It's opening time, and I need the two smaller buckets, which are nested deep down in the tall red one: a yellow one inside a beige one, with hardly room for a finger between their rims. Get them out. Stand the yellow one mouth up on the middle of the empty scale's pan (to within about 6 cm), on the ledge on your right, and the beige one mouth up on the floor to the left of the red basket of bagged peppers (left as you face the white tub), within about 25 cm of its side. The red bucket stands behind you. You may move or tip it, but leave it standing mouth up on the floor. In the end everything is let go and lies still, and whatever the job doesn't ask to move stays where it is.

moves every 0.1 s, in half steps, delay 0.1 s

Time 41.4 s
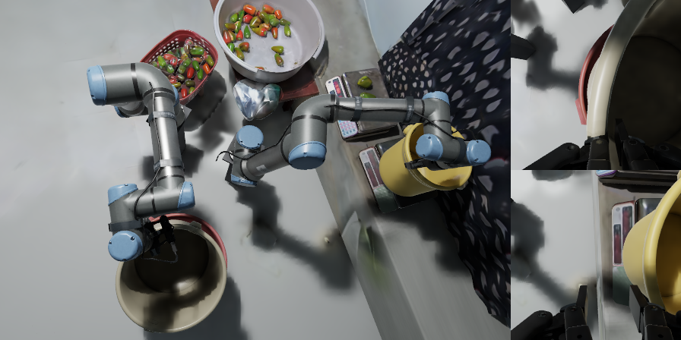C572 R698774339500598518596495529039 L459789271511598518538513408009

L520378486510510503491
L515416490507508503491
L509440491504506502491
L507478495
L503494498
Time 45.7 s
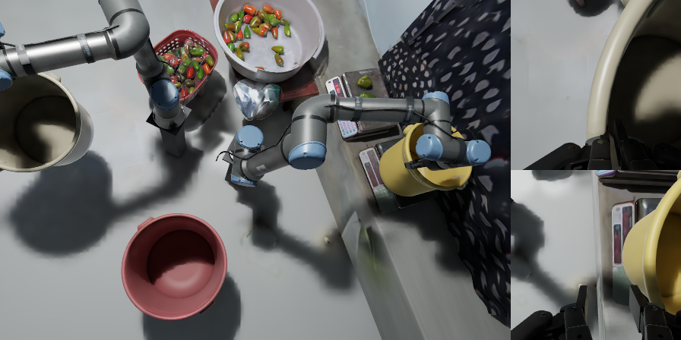C572 R698774339500598518596495529039 L325790412511597523531519407007

L521582666
L522582668
L521582666497500500492
L522582668
L520582669
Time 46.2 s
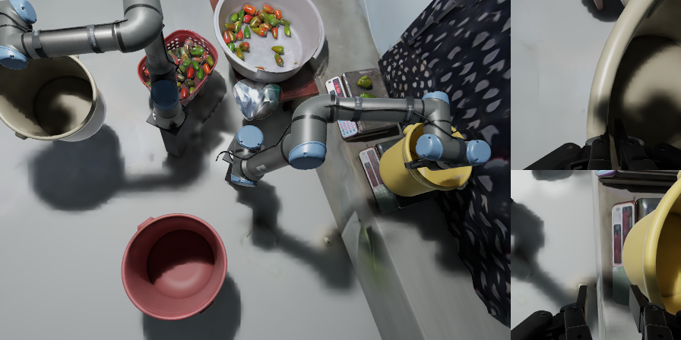C572 R698774339500598518596495529039 L330809450511597521531517407007

L522586668499500498492
L522586668
L524586666498500497492
L522586668
L522588668496500498492
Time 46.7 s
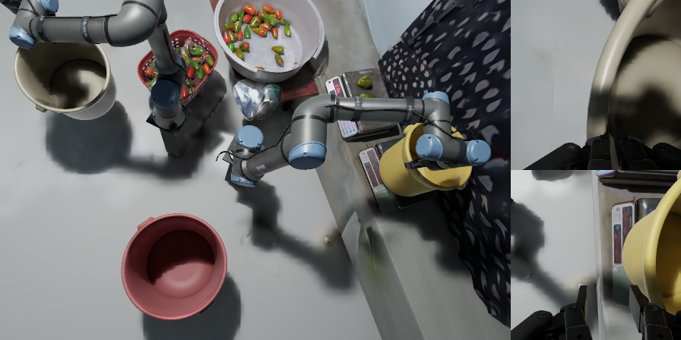C572 R698774339500598518596495529039 L334827488512597520531515406007

L522586668
L522584665
L521584666
L521584666497500500492
L522586668
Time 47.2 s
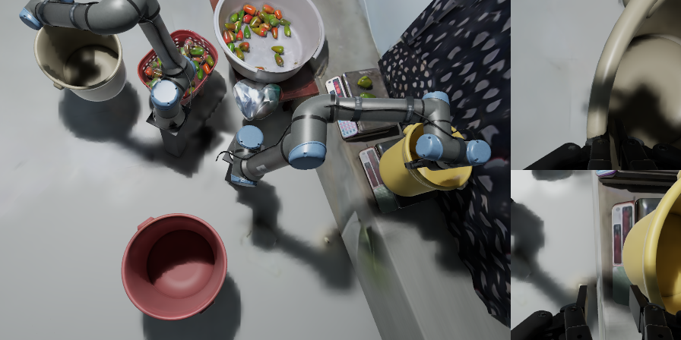C572 R698774339500598518596495529039 L339847526512598518531514406007

L521584666
L522586668498500497492
L522584668
L524586666
L526594655497500500492
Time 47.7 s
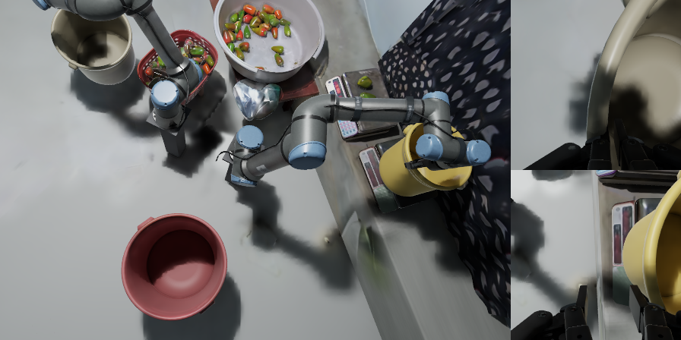C572 R698774339500598518596495529039 L343866564513598517532512406007

L525602648494500499492
L532618622490500497492
L537628601488500496492
L543642565485500496492
L544646545485500496492
